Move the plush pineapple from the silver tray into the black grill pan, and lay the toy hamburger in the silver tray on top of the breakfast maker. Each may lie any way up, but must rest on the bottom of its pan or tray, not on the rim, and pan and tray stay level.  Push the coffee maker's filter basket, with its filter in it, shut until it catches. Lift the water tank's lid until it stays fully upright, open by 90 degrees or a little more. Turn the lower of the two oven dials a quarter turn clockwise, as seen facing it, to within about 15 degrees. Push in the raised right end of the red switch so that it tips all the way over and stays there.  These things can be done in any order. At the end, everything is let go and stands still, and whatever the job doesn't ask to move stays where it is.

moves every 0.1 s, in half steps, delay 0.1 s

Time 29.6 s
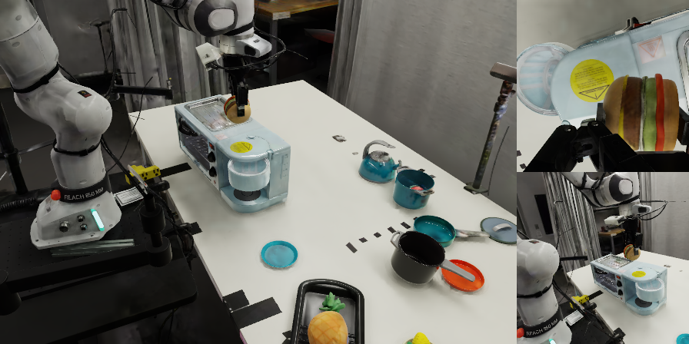C534 R487626517499600501469499595061e400515447

R441512646498476498490
R447512650498476498490
R449510651496476498490
R457510641496478498490
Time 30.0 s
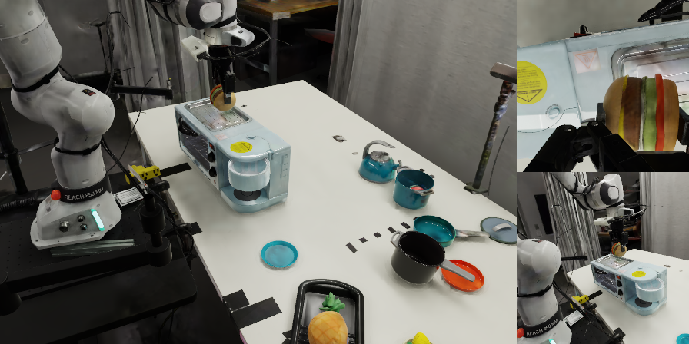C534 R475626538499600501455498589061e402514454

R464510630496480498490
R478510600498486498490
R490508573498490498490
R501506544
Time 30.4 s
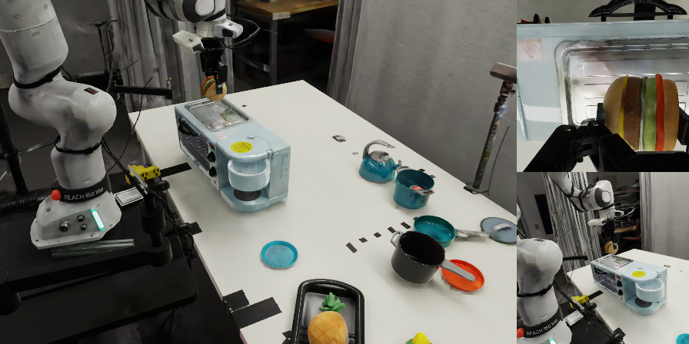C534 R469627553500600500447500584061e404515463

R508504526
R507502516
R507502514
R505502512
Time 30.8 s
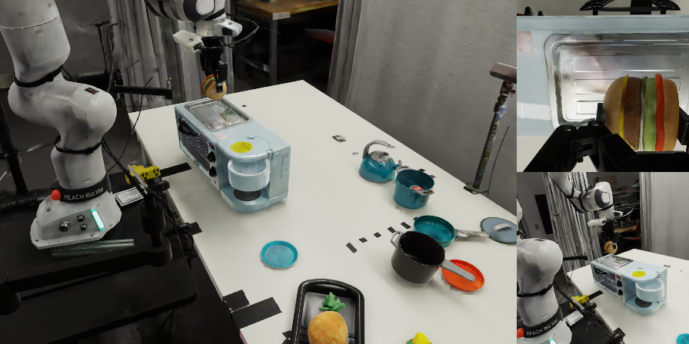C534 R469627555500600500446500584061e405515465

R505502512
R505502510
R502502508
R500502506
hold
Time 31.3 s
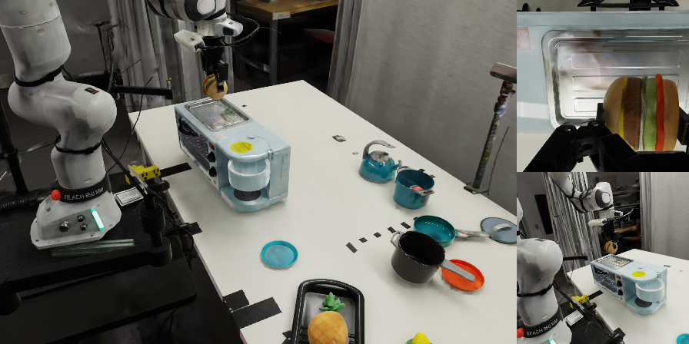C534 R470628557500600500446500584061e405515466

hold
hold
hold
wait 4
R498522498
